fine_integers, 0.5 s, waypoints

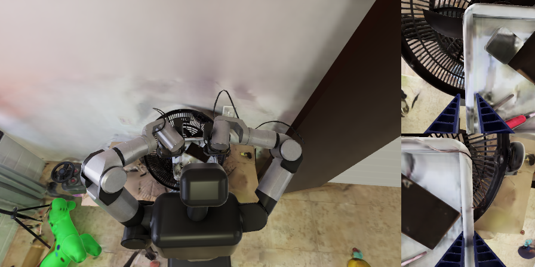R 315 -103 375, 17 2 -98, 9 -100 0, 12. L 302 108 400, 17 3 -99, 11 -99 -1, 24. Camera -152 6 1390, 51 -3 -86, -4 -100 2
31506,-10332,37549,-31172,-1347,-2736,1246,30228,10807,39977,-31069,-1670,-2639,2359

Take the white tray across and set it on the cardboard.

27668,-18035,37507,-31241,-929,-2716,0,28967,21140,42858,-31120,-1630,-2769,2399
